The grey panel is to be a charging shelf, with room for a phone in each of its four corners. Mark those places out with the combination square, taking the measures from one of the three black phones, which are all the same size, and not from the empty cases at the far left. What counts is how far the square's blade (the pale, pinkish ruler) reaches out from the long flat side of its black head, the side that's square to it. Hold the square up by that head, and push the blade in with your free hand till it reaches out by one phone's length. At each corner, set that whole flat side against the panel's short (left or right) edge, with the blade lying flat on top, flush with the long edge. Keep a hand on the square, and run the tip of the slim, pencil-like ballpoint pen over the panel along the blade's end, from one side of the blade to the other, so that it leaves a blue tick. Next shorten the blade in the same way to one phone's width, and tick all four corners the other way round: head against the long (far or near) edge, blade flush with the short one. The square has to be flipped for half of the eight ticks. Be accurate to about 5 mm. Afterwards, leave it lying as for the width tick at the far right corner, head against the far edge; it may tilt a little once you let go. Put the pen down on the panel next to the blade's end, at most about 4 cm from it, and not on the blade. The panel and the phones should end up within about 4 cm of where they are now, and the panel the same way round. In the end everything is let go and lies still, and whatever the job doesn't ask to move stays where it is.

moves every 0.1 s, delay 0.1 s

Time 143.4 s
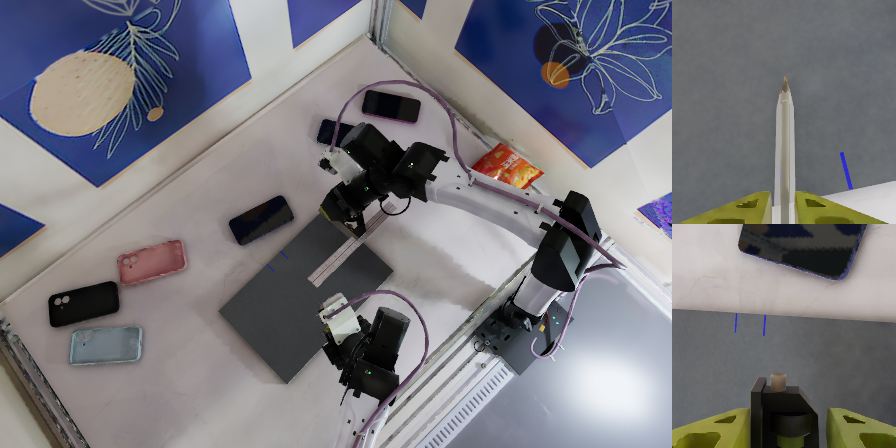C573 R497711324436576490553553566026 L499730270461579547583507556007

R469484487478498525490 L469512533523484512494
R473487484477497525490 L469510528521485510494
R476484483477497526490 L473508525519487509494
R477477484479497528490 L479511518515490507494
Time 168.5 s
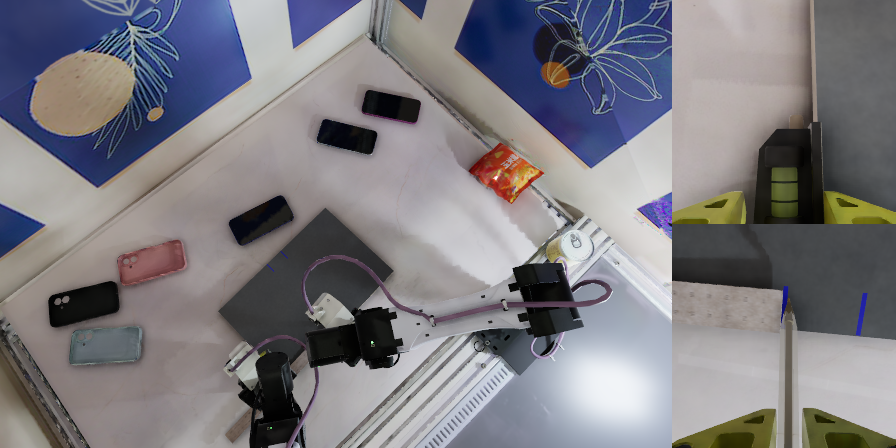C573 R507733262483598508563505578007 L458745250458580544570498571028

R499500502
R500500502 L500500502
R500500502 L500500502
R500499502 L500500502
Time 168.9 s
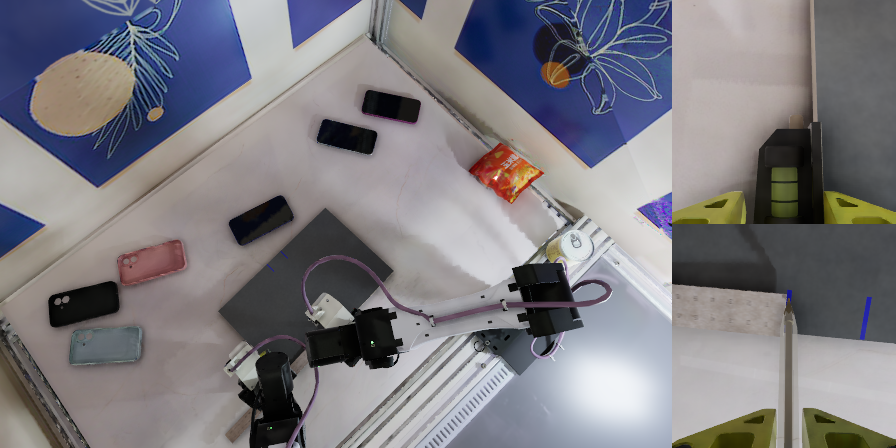C573 R506733262482598508563505578007 L458745250458580543570498571028

R500499502
L500500502
L500500502
hold
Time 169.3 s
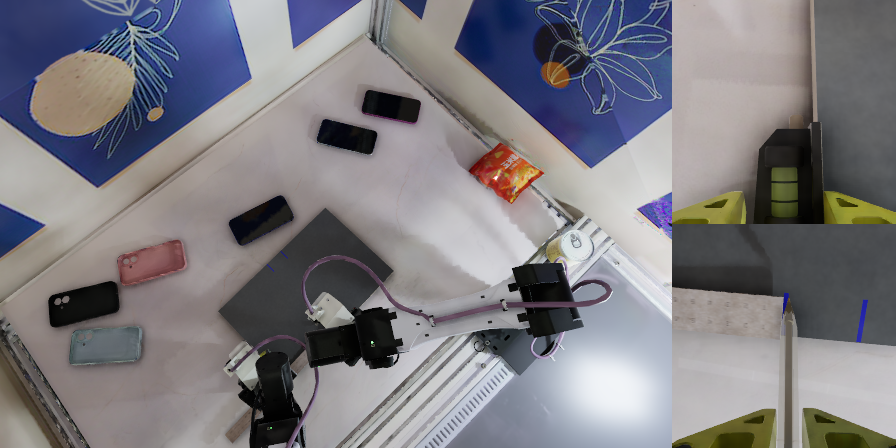C573 R506733263482598509563505578007 L458745250458580543570498571028

R501501500
R501502500
R501504500 L500500502501500501490
R501507500
R501507500
R500506499 L500501501501500501490
R499504499
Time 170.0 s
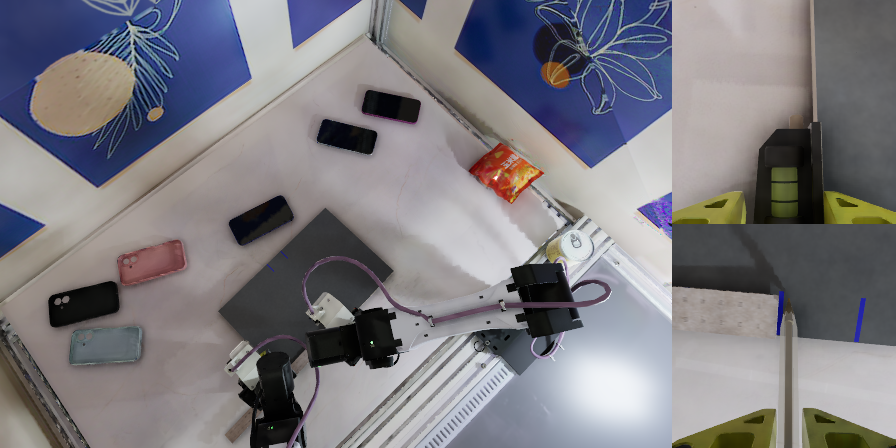C573 R507735263483598509563504578007 L458745250457579543570499571028

R498502499
R499502500
R499502500
R500502500
R500502500
R500502500
R500502500
R500502499
R500502499
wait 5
R501502499
R501502498
R503502496
